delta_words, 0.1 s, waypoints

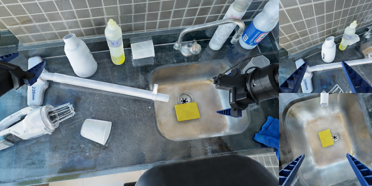R 291 664 227, -35 93 8, 15 -3 99, 100. L -306 469 270, 25 56 79, 95 0 -30, 79. Camera 945, 0 94 35, 100 0 0

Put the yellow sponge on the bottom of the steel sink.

R right 12 up 37 near 10 tipaway 1 cw 6 tipleft 2 open 1 L away 1 tipaway 0 close 1
